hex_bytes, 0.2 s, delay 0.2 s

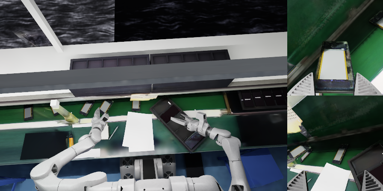R 222 1259 390, -69 50 52, 71 58 40, 99. L -331 1358 464, -4 65 76, 73 54 -43, 73. Camera 1540, -1 91 40, 100 1 0

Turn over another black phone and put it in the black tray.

7707BA8AD8598689A72BB86D9B87847318045217F3
